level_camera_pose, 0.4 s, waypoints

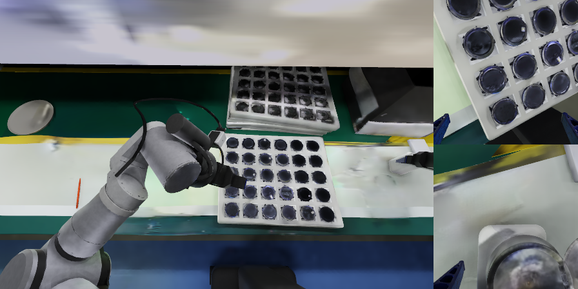R 744 672 256, 10 91 41, 97 0 -24, 79. L 31 551 154, 43 89 13, 87 -37 -33, 103. Camera 740, 1 90 44, 100 -1 0
R686668314510591541597500476079 L508638289543589513587463467103

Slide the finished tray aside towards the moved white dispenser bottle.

R685655309509590541597500477103
